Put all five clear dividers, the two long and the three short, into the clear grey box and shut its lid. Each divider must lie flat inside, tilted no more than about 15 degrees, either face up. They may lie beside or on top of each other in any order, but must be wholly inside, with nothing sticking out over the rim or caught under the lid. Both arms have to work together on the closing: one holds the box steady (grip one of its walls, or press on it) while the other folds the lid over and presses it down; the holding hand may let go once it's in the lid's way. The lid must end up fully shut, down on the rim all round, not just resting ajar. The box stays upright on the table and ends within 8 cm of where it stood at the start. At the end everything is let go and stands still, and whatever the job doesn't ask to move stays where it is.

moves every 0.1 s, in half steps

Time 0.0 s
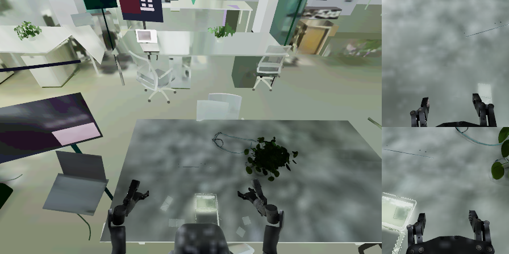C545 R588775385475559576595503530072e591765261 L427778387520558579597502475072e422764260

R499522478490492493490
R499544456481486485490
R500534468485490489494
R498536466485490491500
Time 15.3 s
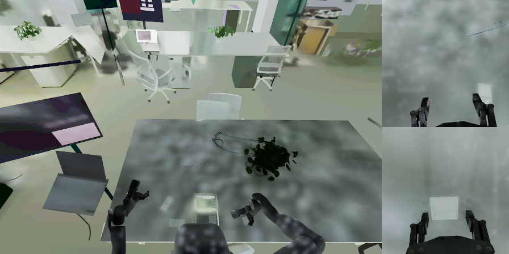C545 R601831358500600500479500598062e628718299 L427778387520558579597502475072e422764260

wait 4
R498504498500502500500
R498508496500504500500
R500510494500506500500
R500508494500506500500
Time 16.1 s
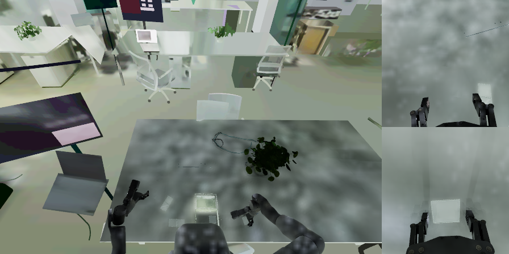C545 R601833357500600500482500598062e628719299 L427778387520558579597502475072e422764260

R500508496
R498508500
R500510500
R500510500
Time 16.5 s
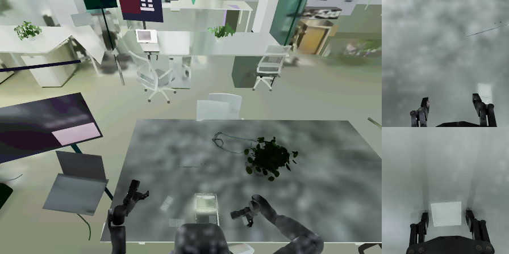C545 R601835357500600500482500598062e628720299 L427778387520558579597502475072e422764260

R500510500
R498510500
R500500500
R500500500
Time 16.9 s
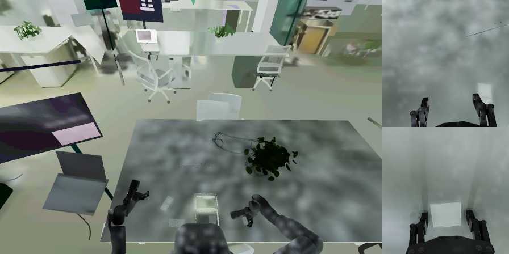C545 R601835357500600500483500598064e628720299 L427778387520558579597502475072e422764260

hold
hold
R500502500500500500476
R500502500500500500476
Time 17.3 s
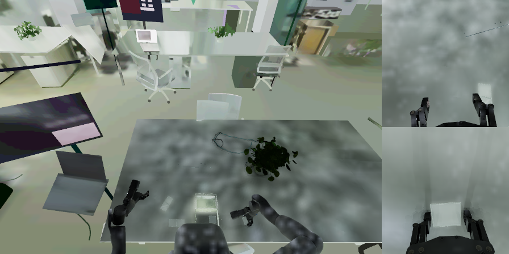C545 R601835357500600500482500598050e628720299 L427778387520558579597502475072e422764260

R500498500500500500485
R502496500500500500494
R502498500500500500494
R502498500500500500494
R492470500500500500504
R482440501
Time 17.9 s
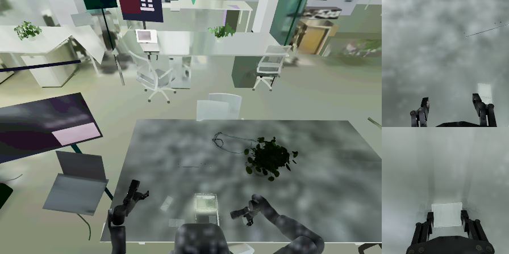C545 R600831356500600499482501598046e628718299 L427778387520558579597502475072e422764260

R460418506
R444410509
R460444508
R488480509
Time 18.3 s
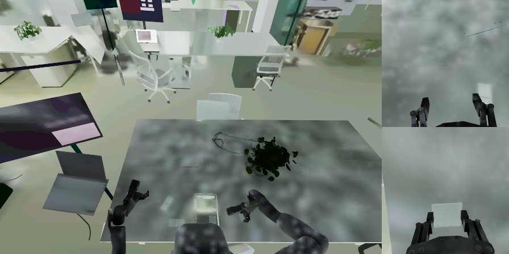C545 R592819357499600499482500598046e630714298 L427778387520558579597502475072e422764260

R504496502
R502496502
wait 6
R470500500500504500500
R440500499500508500500
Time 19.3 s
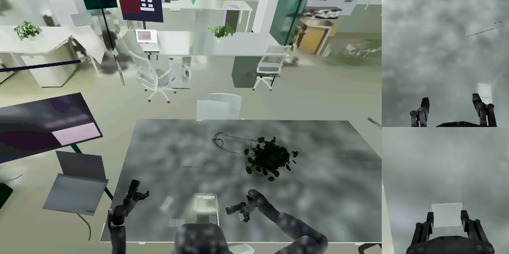C545 R589818358501600500485500599046e629715299 L427778387520558579597502475072e422764260

R444500499
R448502499500502500500
R438502500500506500500
R422502499500506502500
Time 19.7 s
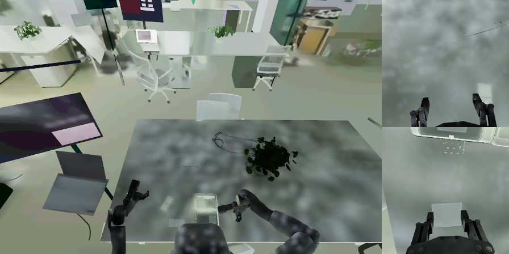C545 R577818358501600500490500599046e626718304 L427778387520558579597502475072e422764260

R424502498498506502500
R422502499498506500500
R426502498500506500500
R426502498500506502500
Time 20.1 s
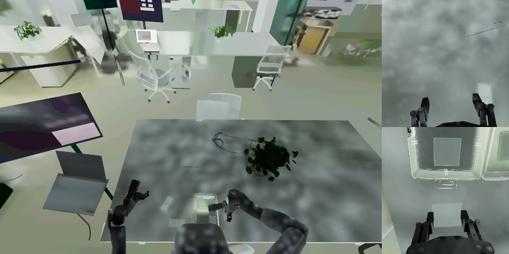C545 R563818358501600500495500600046e619722310 L427778387520558579597502475072e422764260

R424502498500506502500
R424502500500506500500
R426504500500506500500 Le490494497
R424504500500506502500 Le488494497
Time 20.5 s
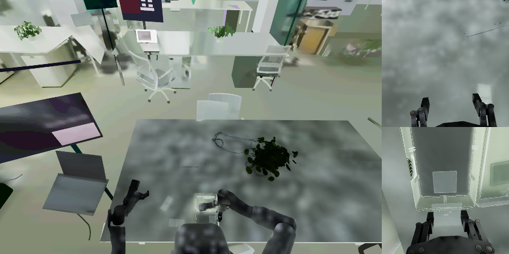C545 R548818358501600500501500600046e611726316 L427777387520558579597501475072e421764260

R446504499e465506526
R470516498500502500500e477504515
R488528503
R492540498
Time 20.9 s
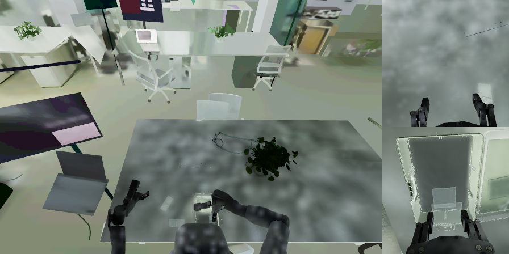C545 R541822359500600501502499600046e606728319 L427778387520558579597502475072e420763259

R498548496
R500548494 L519518489494512508490
R500546494 L541534476489524515490
R500536496 L552542469485528519494
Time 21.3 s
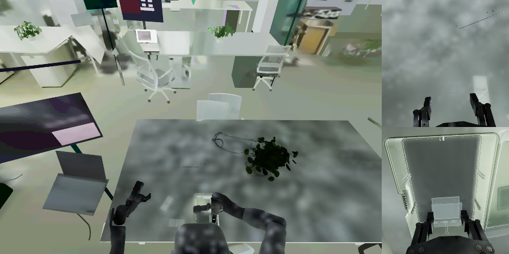C545 R542830359501600500502500600046e603733318 L432782384524563574593507465064e416760259

R498528498 L552542469483530521500
R496514500 L533526480489520513500e464474506
R498506498498500500514 L531526482491518513500
R498502498500500500507 L543536475489524517500
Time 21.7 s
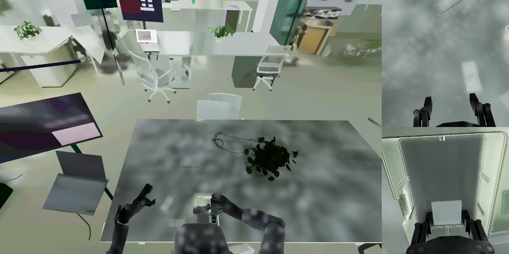C545 R542833358501600500503500600052e603734318 L440790379527572564585513449063e409755260

L533524482491518511500
R498480500 L533524484491518511500
R500460500 L543534477487526517500
R500470502 L531526480491518513500
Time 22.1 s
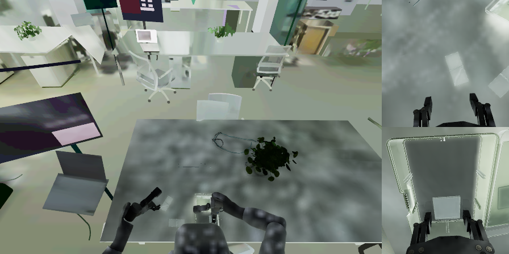C545 R541828358501600500503500600053e604732319 L448796374529579553575516435063e404751265

R500460502 L525522485493516510500
R500440498 L537532478489522515500
R498448504 L531526482491518513500
R523478515500498500510 L533528482489520513500
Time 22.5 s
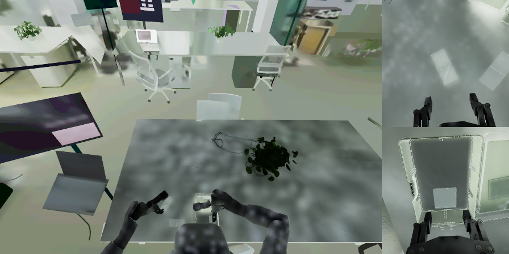C545 R542819359500600500502500600054e606727320 L455801370529585544563517425063e401748270

R549496523498500500510 L541536476485526519500
R539500520500502500506 L529524484491518513500
R541500520 L523518489494514508500
R552500527 L525524485493516512500
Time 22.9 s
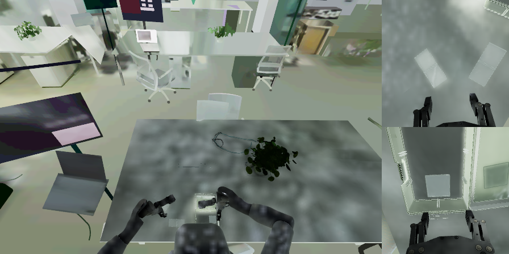C545 R550819363500600499502501600062e610725318 L461807366525591534551517416063e401746279

R568498536 L535528480489520513500
R566498536 L537526482489520513500
R566498536 L533526484491520513500
R568498536 L535528482491520513500
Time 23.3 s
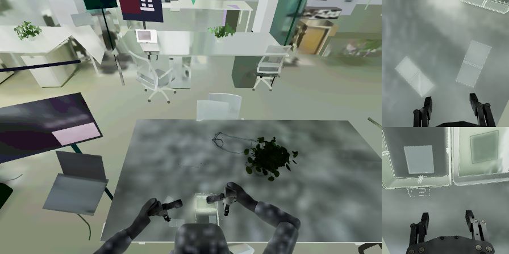C545 R564819370500600499502501600062e614722316 L468813361521595523536515408063e403746288

R568498534 L533528482491520515500
R566500534 L535526482491520513500
R566500534 L535526484489520513500
R568498536 L531528484489520515500
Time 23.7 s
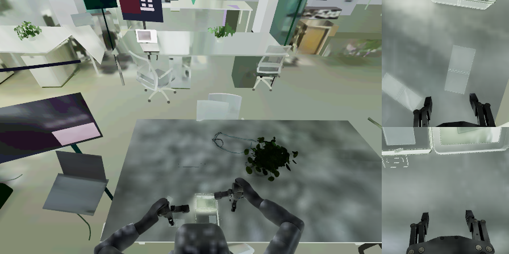C545 R577819377500600499502501600062e616719315 L475820357514598513520510403063e407745297

R568498536e502482506 L527526488491520515500
R562498532e498482508 L521524489493518512500
R543498522 L514514495494512508500
R533500518 L510516495494508506500e512486529
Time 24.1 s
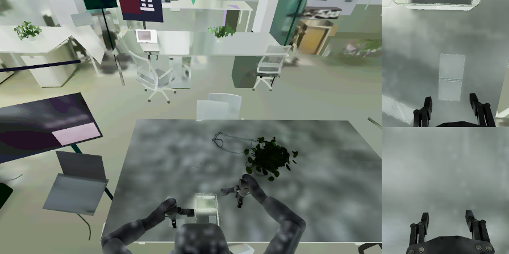C545 R587818383500600500502500600062e616717316 L479824354508600506509505401063e412744305

R531500516 L508518500496508506500e514486529
R531500514 L506518500496510506500
R523500513 L506516500496508504500
R517500509 L504514500498506504500
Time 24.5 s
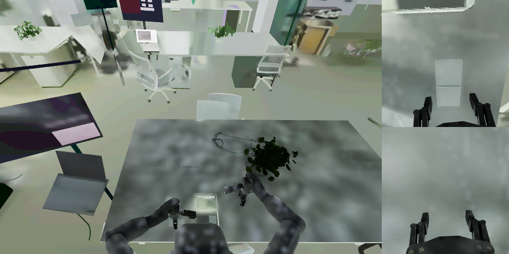C545 R593818386500600500503500600062e615717317 L481828353504600503503503400063e415743309

R514500507 L504510500498504504500
R512502507 L504508498498504504500e507488520
R512502505 L502506500e505484520
R510500505e496488508 L500506504500504504500
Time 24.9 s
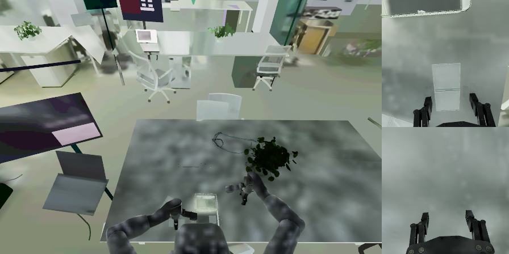C545 R595818387500600500503500600062e615717318 L482830353502600502500502400063e416741312

R510500505e496486508 L500508502498504504500
R510500507 L502504500
R504502504
hold
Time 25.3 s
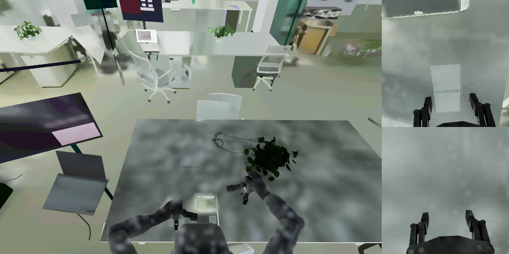C545 R597818388500600500503500600062e614715319 L482831352501600501498501400063e417741313

hold
hold
L502506504500502500500
L504510506
L502508504
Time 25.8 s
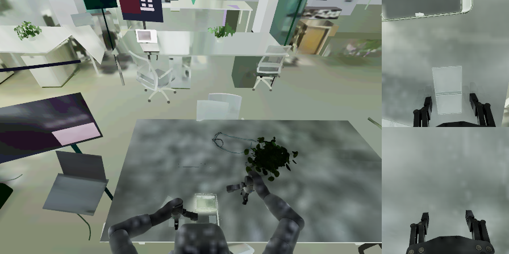C545 R597818388500600500503500600062e614715319 L482832353501600501498501400063e418741313

L502510504500504500500
L504512506
L504508504
L502508502e502492508
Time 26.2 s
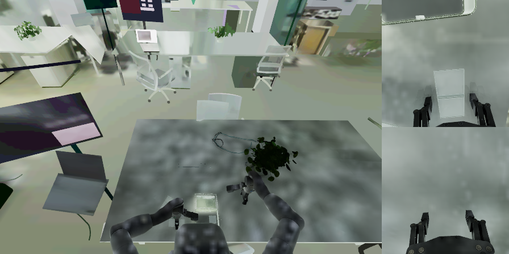C545 R597818388500600500502500600062e614715319 L483833354501600500496501400063e419742314

L500510500e500492508
L498510504
L500510502
L502510498
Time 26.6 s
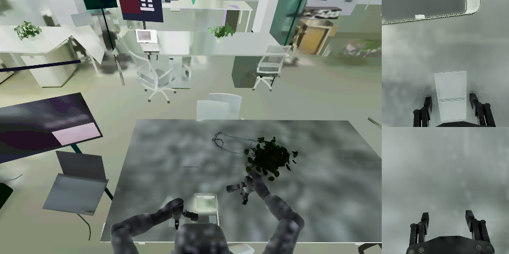C545 R597818388500600500502500600062e614715319 L483835354501600501496501400063e420741315

L502510498
L502510498
L500512498
L500512498
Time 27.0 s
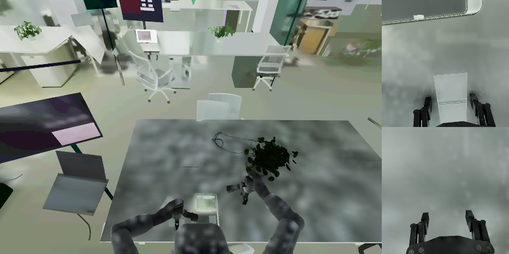C545 R597818388500600500502500600062e614715319 L483836354501600501496501400064e420742315

L500500500
L500500500
hold
hold
L500502500500500500476
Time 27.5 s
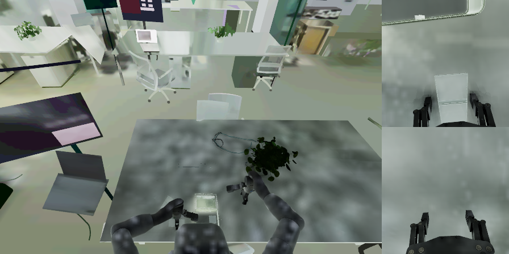C545 R597818388500600500502500600062e614715319 L483836354501600501496501400060e420742315

L500502500500500500476
L498502502502500500484
L498502500500500500493
L498502500500500500493
L498502500500500500493
L508472502500500500504
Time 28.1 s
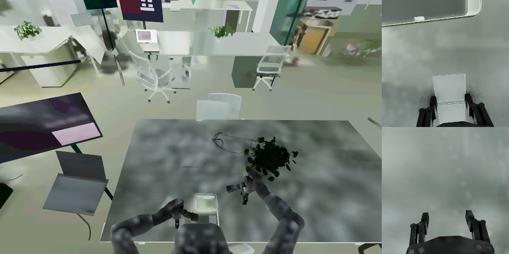C545 R597818388500600500502500600062e614715319 L483836354501600500496500400047e421741315

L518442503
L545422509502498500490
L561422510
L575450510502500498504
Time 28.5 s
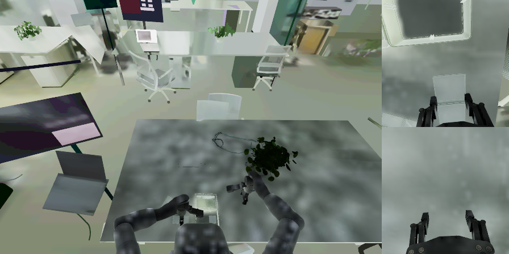C545 R597818388500600500502500600062e614715319 L492822355501600501497501400047e425737321

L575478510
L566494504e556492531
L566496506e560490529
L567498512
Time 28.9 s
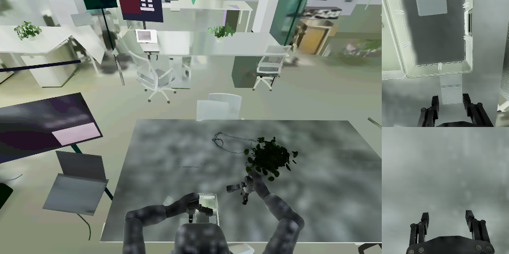C545 R597818388500600500502500600062e614715319 L507821356501600501497501400041e436736326

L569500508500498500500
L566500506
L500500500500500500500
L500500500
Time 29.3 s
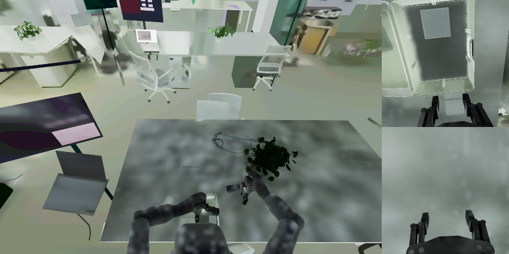C545 R597818388500600500502500600062e614715319 L514821358501600501497501400040e444737328

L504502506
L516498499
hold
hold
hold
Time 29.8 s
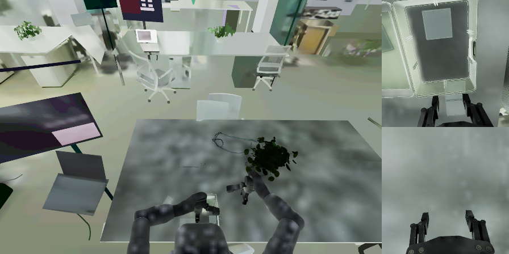C545 R597818388500600500502500600062e614715319 L515821358501600501497501400040e444737327

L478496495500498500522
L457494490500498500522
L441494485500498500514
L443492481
